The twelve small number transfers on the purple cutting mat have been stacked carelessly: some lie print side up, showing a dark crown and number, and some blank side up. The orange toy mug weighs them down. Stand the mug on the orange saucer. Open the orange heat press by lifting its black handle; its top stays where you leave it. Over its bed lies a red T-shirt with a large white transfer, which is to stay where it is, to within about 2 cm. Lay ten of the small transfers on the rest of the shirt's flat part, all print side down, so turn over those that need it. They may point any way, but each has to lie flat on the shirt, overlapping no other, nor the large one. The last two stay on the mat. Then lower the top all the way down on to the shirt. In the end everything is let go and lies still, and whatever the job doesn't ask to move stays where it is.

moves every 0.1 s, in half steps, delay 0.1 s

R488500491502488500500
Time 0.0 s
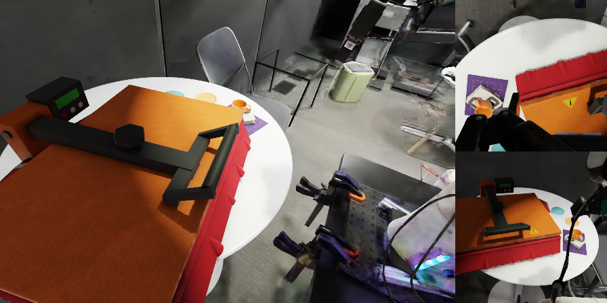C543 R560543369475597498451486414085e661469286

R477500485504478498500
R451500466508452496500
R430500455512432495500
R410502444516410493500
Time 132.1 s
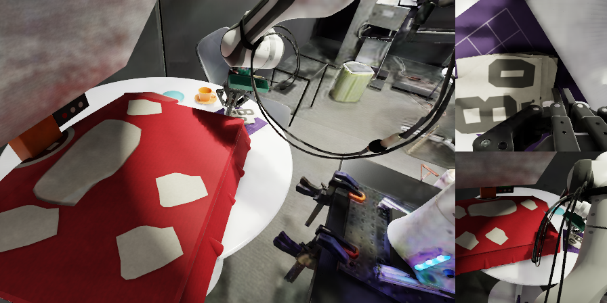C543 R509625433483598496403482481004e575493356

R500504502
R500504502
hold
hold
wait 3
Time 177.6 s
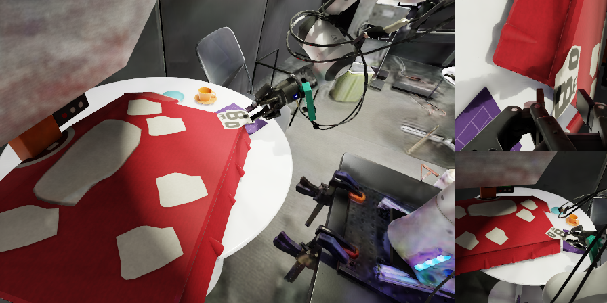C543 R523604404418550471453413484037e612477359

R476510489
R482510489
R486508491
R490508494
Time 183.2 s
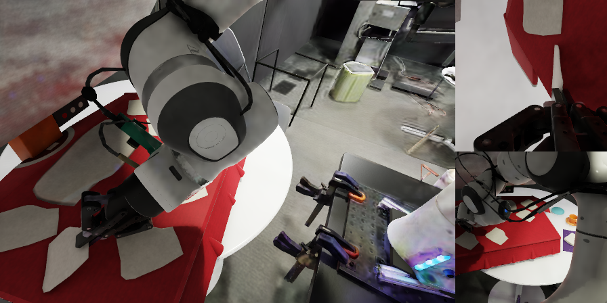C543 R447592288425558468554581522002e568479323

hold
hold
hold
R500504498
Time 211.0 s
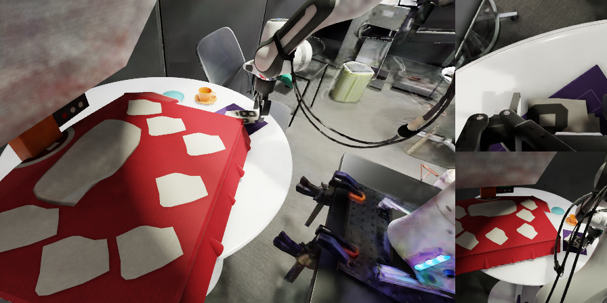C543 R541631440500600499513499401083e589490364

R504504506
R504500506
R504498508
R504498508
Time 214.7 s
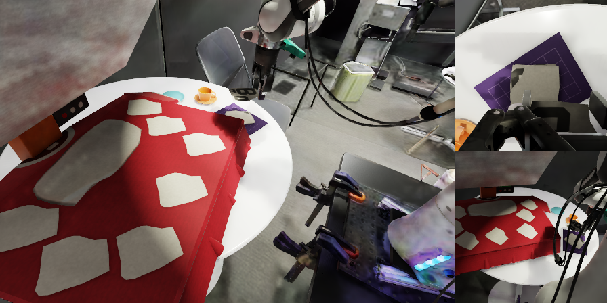C543 R530602422500600500526500403063e595472346

R464506368500480500490
R479508399502484500490
R495514440502492500490
R506520466
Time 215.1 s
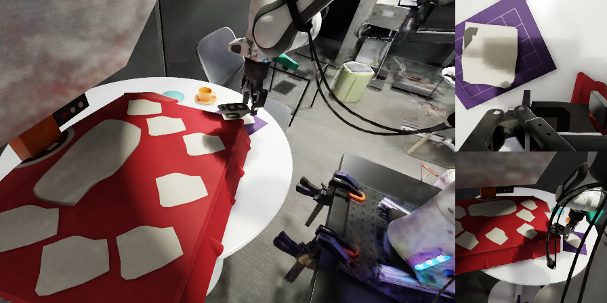C543 R524605407500600499534499406063e594470342

R509518486
R508516494
R504512498
R502510500
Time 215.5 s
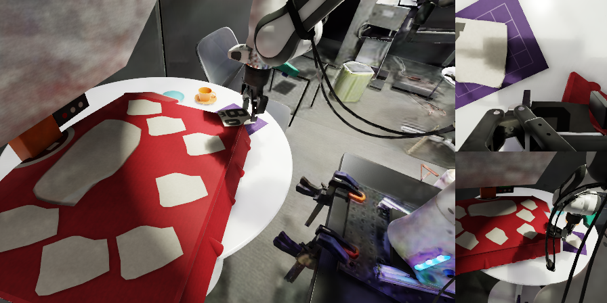C543 R525607406500600500534500406063e593470341

R502508502
R502506502
R502506502
R502504502
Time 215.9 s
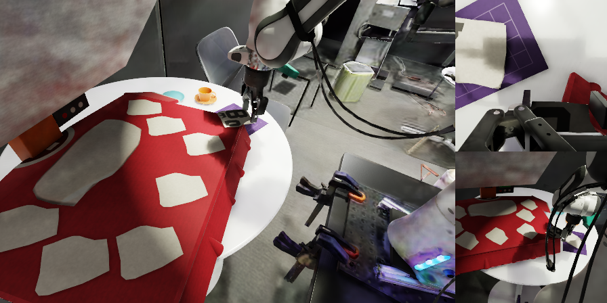C543 R525607406500600500534500406063e593470341

R502504502
hold
hold
hold
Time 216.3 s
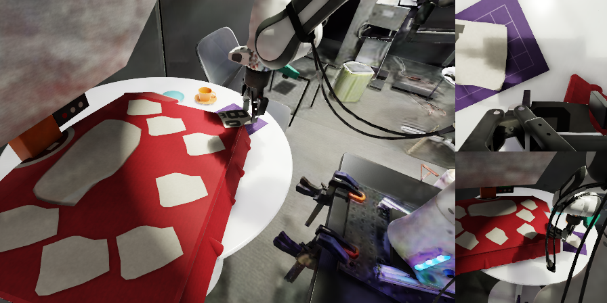C543 R525608406500600500534500406063e593470341

hold
hold
hold
hold
R500498500500500500516
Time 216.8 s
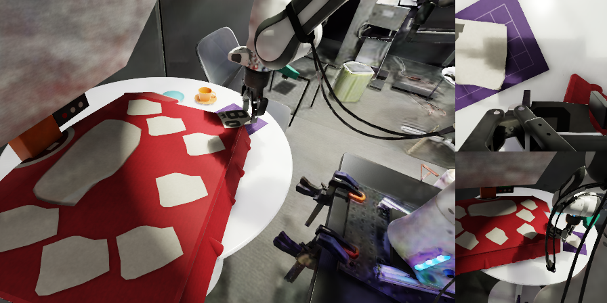C543 R525608406500600500534500406063e593470341

R500498498500500500516
R500496498500500500516
R500494498500500500508
R518492505
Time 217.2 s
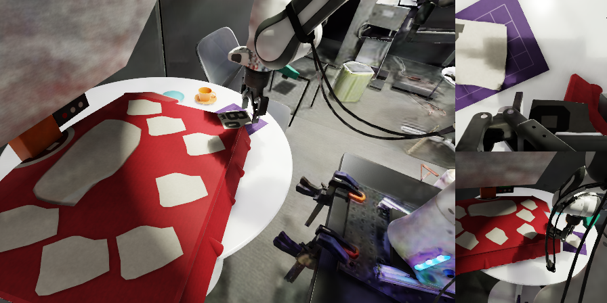C543 R525608406500600500534500406079e593470341

R538488512
R547486514496504502500
R553482514494506504500
R540482506479522511494
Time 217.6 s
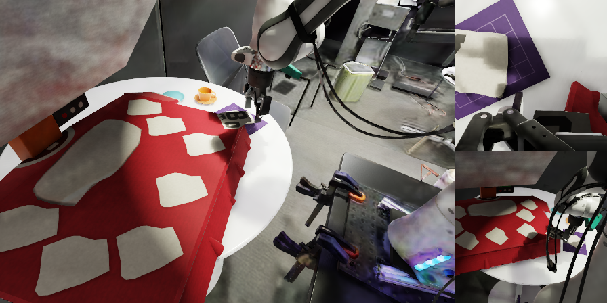C543 R530608408501600500531500405079e594470342

R524482497467538517494
R513482489453554524489
R499480486443566527494
R488480489439572531488
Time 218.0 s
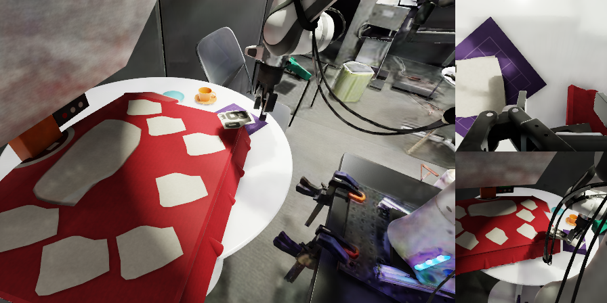C543 R535607408486597481499481402066e598470345

R478484491436574535493
R472488493434576535488
R466490492434578537494
R464488492434578537489
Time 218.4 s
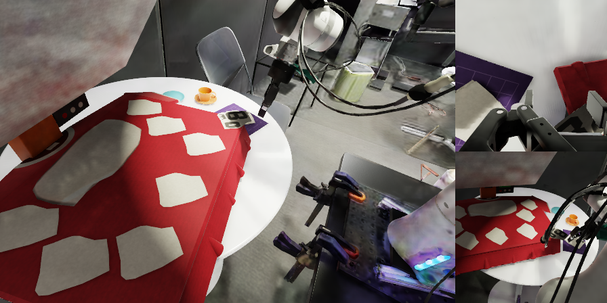C543 R534606407463586466470454416053e602472350

R462484494434580537494
R462482494436578535489
R464480494438576535494
R468478493447564532492
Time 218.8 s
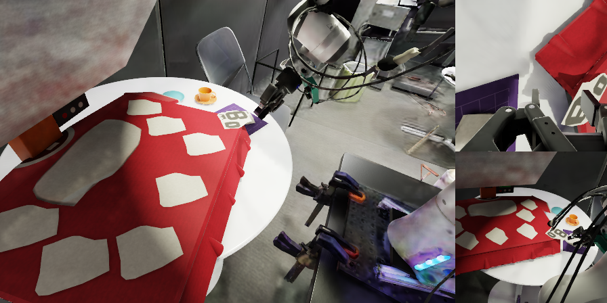C543 R532607407435567464451427453041e606475356

R472476493455554528500
R472474493469538523500
R468472493477526519500
R466472492487514515500
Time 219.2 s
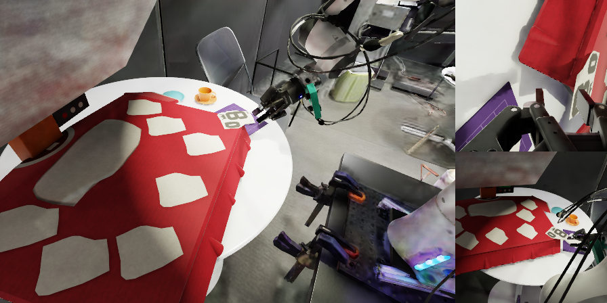C543 R530608405422556470449417479038e609476358

R464472492491506512500
R468474497495504512500
R472476499498502510500
R476478501498502510500
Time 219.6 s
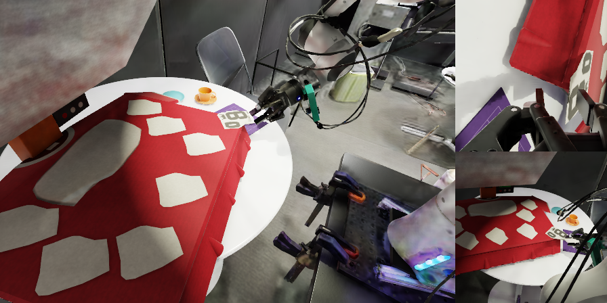C543 R528607404421554470449416482038e609476358

R480480503498502510500
R482480503498502510500
R482480503498502510500
R482478505498502510500
R484480503498502508500
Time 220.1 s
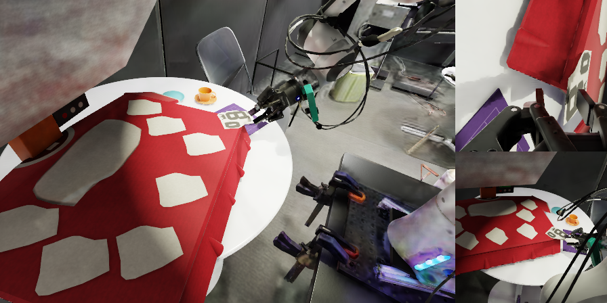C543 R526606404420552470451415483038e609476358

R490484506500502508500
R494488506
R498494504
hold
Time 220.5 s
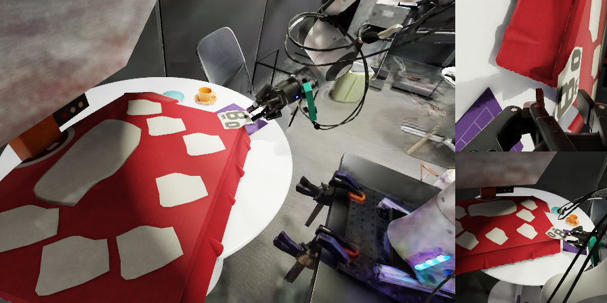C543 R525605404419550471452413484038e609476358

hold
hold
hold
hold
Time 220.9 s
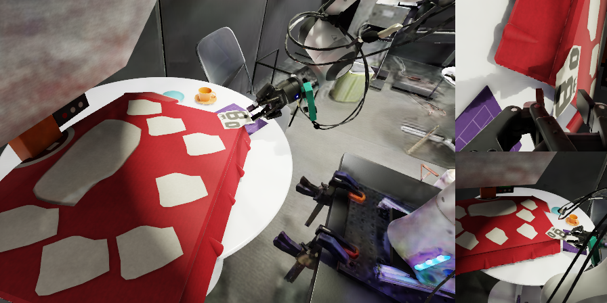C543 R525604405418550471453413484038e609476358

hold
hold
R490504496
R480506491
R474506489
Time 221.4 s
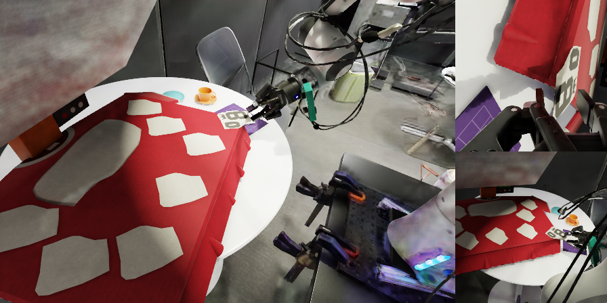C543 R524604404418549470454413484038e609477359

R472508489500502498500
R476510493
R482512495502504494500
R488514499504502494500
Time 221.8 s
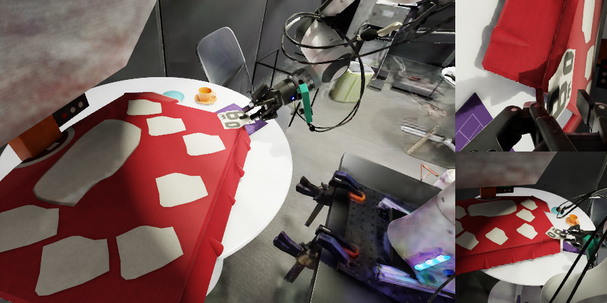C543 R520604402417547470455412485038e608477359

R492512500504502494500
R496512500502502494500
R498512502502502494500
R500508502502502494462
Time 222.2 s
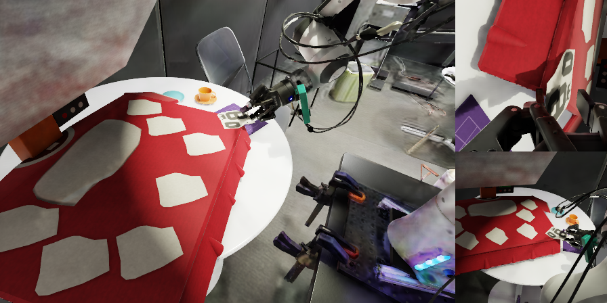C543 R519604402417547471455412485037e608477359

R500504502502502494462
R500496502502502494465
R500486502502502494474
R500470502502502494484
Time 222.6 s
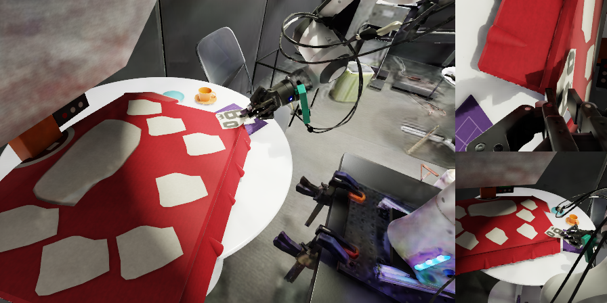C543 R519604402417547471455412485009e608477358

R502456502502502492492
R504442500502502492493
R508436496500502492494
R512434493500502492500
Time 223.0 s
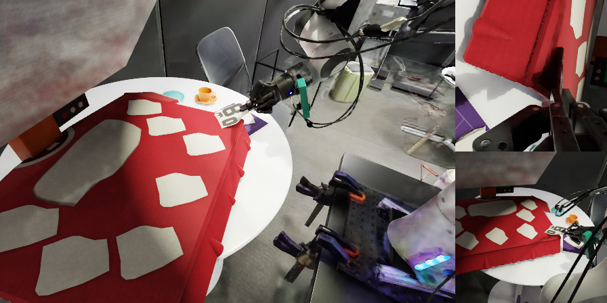C543 R517596404416547472456412483002e608474354

R517438489498502490500
R511452476489504487500
R507464468479506483500
R496474454459514474499
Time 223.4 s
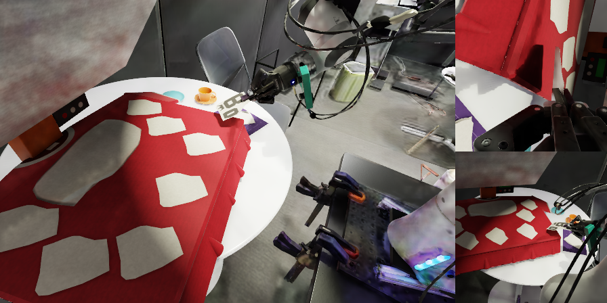C543 R517590404416548473454412487002e608470350

R487478441443522467499
R475474427424530459499
R468470416410536452499
R466468410400540447499
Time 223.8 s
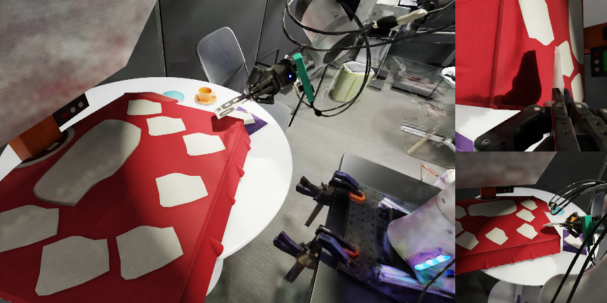C543 R513587396420549467442422523002e606469346

R464468408396542443499
R466472410394544443499
R468474410392546443499
R460478402394550443499
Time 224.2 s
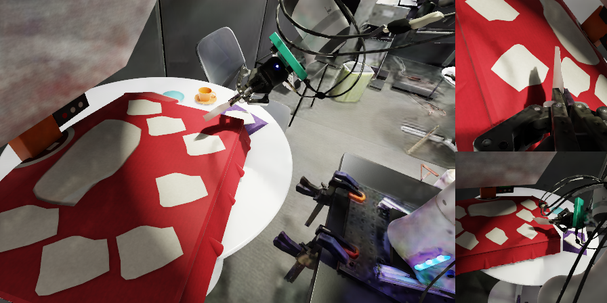C543 R504583382424547456439470573002e603467342

R453480394396554445499
R436484375400564445499
R426486361406570446499
R423498350411574442499
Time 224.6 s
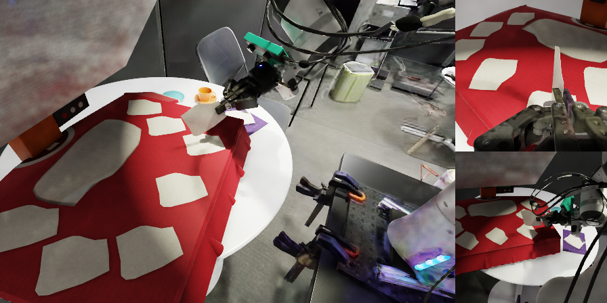C543 R493581368421542455459520589002e600466338

R425504346413576440499
R429508349413576440499
R431508355415576442499
R428508361414576444499
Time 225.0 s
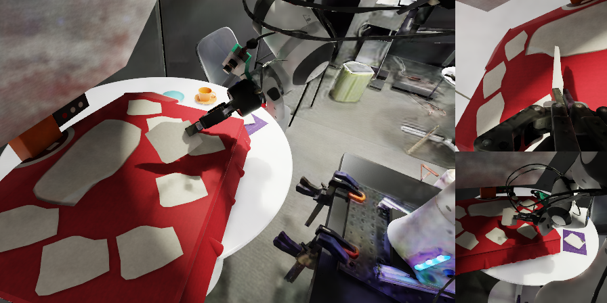C543 R478583344418545465503565576002e595464329

R426510365414578446499
R427508381420572452499
R427510397428566457499
R435524429445548467499
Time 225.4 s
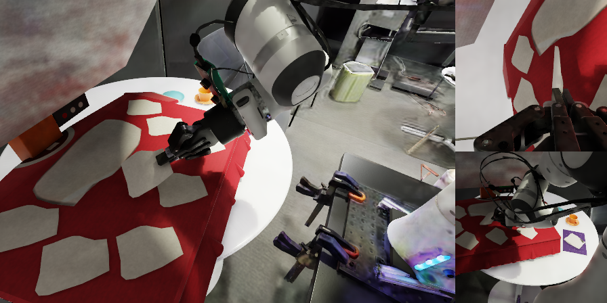C543 R467583320419554475545583533002e589465323

R444538457461534476499
R457546484477522485499
R466550498486514489499
R474542505494508492499
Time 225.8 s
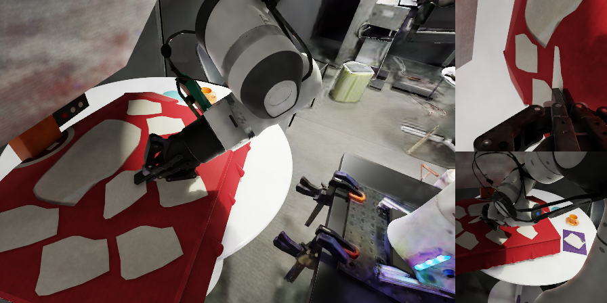C543 R461587315420555476553583517002e584468325

R480534505498504494499
R486522503
R490516504
R494510502
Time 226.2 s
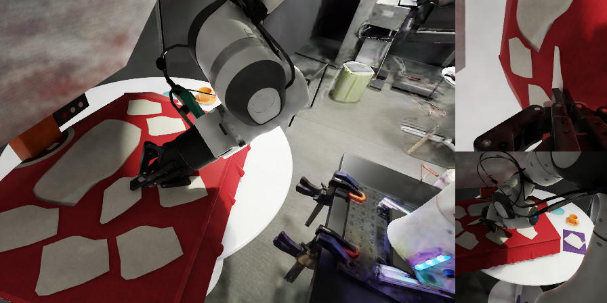C543 R459592316420555476553583514002e580471328

R496506502504502496499
R498504502504500496499
R498504502504500496499
R498504502504500496499
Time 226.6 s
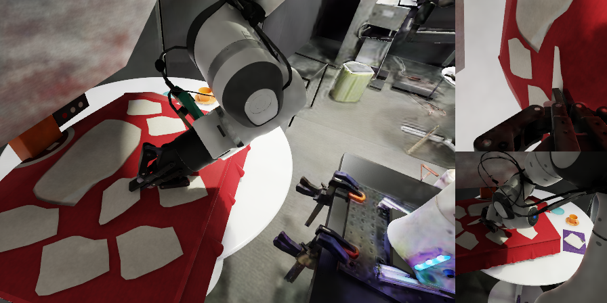C543 R459592316420556477554583515002e580471328

hold
hold
hold
hold
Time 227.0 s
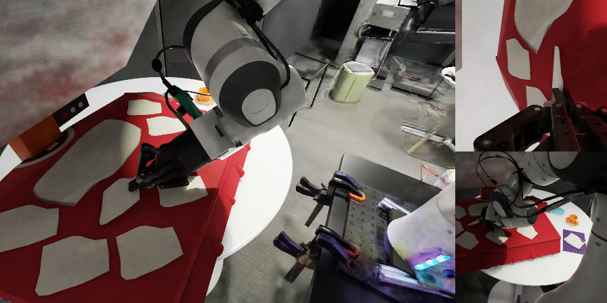C543 R459592315421557477555582516002e579471328

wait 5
R500500500
R500502500
R504512502500500500522
R506522502500500500522
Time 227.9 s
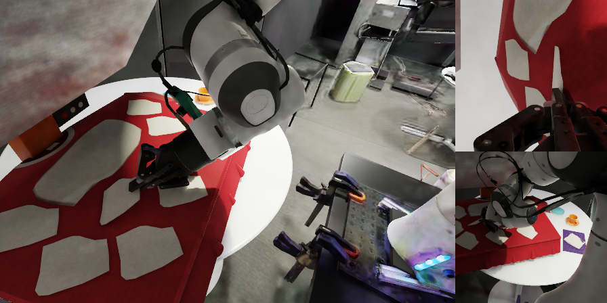C543 R459593316421557478555582516008e578472328

R508534502500500500526
R510540502500500500518
R520532503498500502509
R530518505
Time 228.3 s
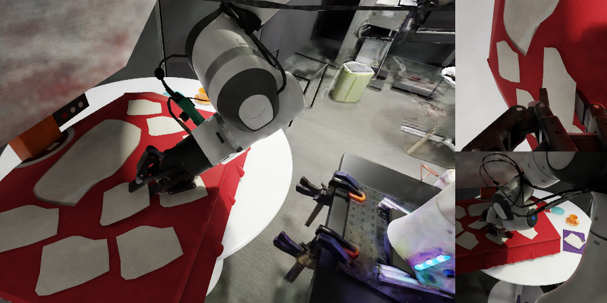C543 R461598317422559478557581516030e578473329

R540498508
R550482510
R561448515
R571416519500498506500
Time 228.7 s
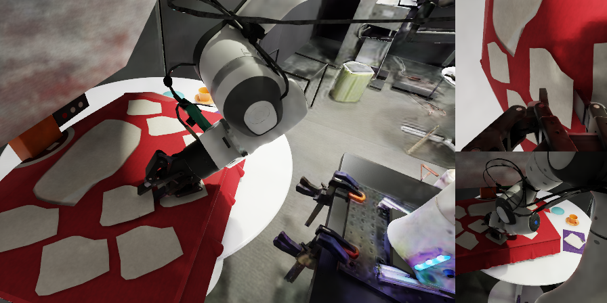C543 R465599320422559479557581515030e581471328

R573410531512492511500
R572416543521486515500
R573442577545474526500
R573466607562464535500
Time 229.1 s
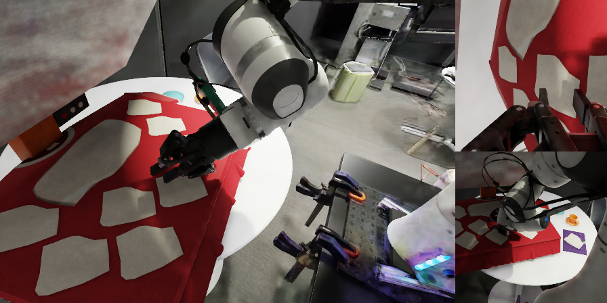C543 R471589327420557481551582527030e588466325

R574484639580456544500
R573496657588452546500
R571498661592450548500
R565498655594448548500
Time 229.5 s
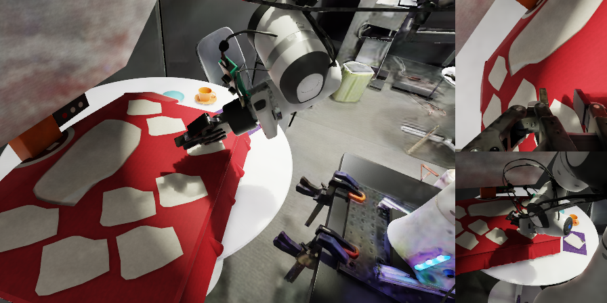C543 R480588352412546486524567570030e594464328

R559502649594446548500
R556508645594446548500
R546514640590442542500
R540520636588438536500
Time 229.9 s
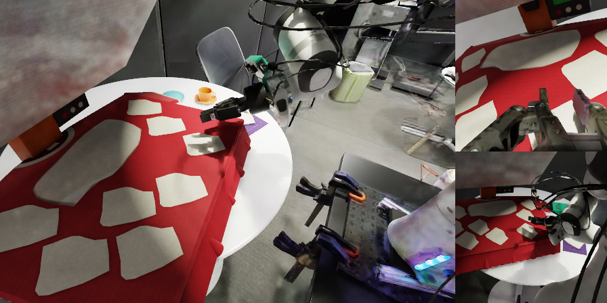C543 R490587378407533483490523597030e596468339

R531524616582428512494
R524526599579422490494
R518522587577418471491
R514520585578418463500
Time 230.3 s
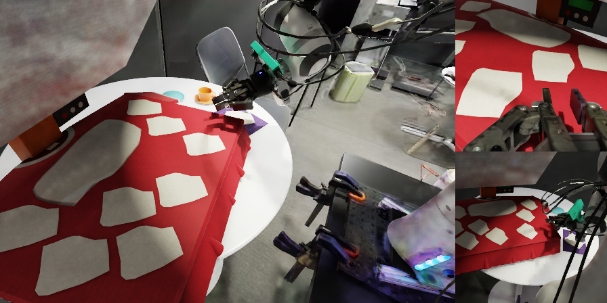C543 R497590397417544466454482587024e595474350

R518526587580420460492
R522534589580422458495
R526542593580424456492
R532546596580424456500
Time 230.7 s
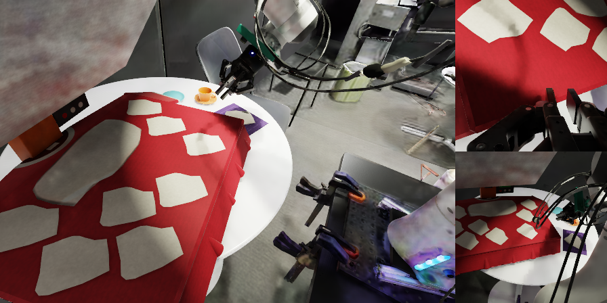C543 R500592411444575464420464548015e590477350

R532550594580424458492
R532552590578424457500
R531558573568434463494
R527564559556444466500
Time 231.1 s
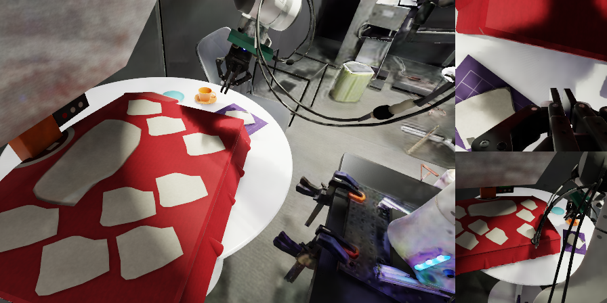C543 R503597425472595485404472500007e584480350

R526596543535464478500
R526624535519480485500
R527630525506490490500
R525624517502494492500
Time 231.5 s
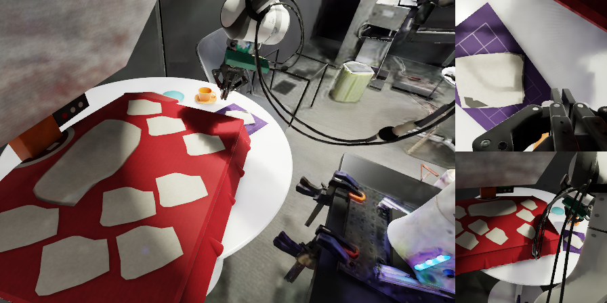C543 R504611430481598496404480482005e578485351

R516596511500498494496
R508568506500498496514
R504544502
R504528498
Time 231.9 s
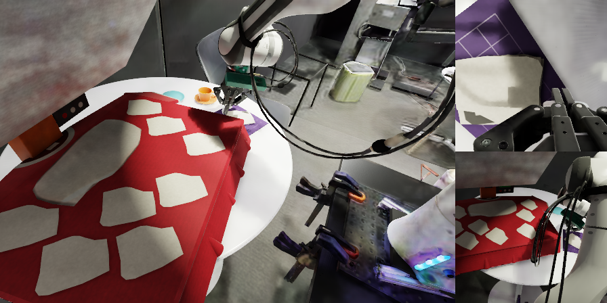C543 R506623432483599498403483481011e575492354

R504520496498500500493
R504518494496500500486
R506514494496500500488
R506514492
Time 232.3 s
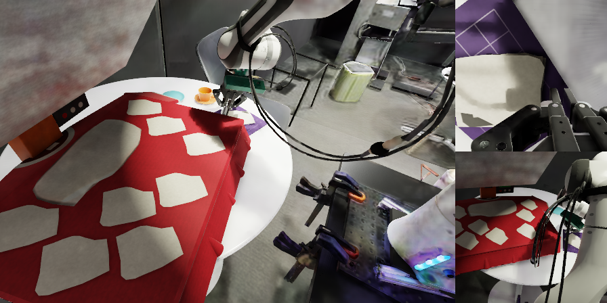C543 R506624433483599498403483481004e574493355

R506512492
R506510492
R506510492
R506510492
R506510492
R506506494
